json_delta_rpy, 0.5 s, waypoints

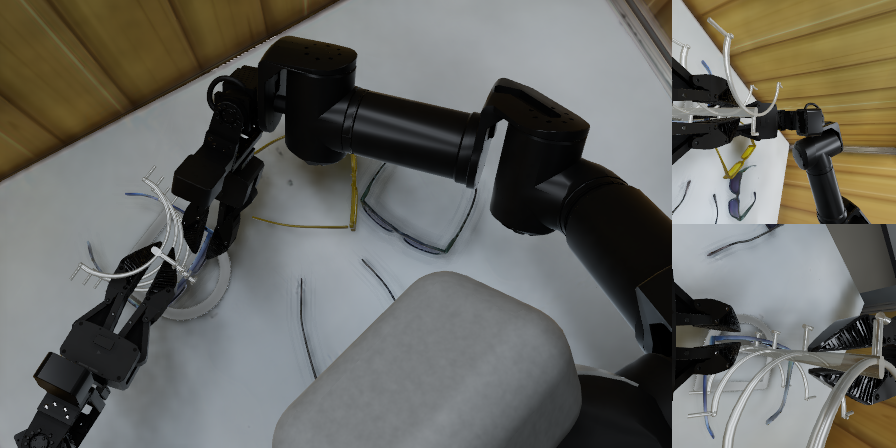R 381 108 67, -37 56 -74, 81 58 4, 13. L 373 143 193, 57 -78 -25, -82 -57 -6, 12. Camera 159 23 1115, 15 -9 -98, -49 -87 0

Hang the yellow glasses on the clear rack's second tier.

{"right": {"position": {"x": 8.6, "y": -14.6, "z": 16.6}, "rotation": {"roll": 0.1, "pitch": 0.3, "yaw": -0.2}}, "left": {"position": {"x": 0.0, "y": -0.2, "z": 0.1}, "rotation": {"roll": 0.1, "pitch": 0.1, "yaw": 0.1}, "grip": 0.07}}
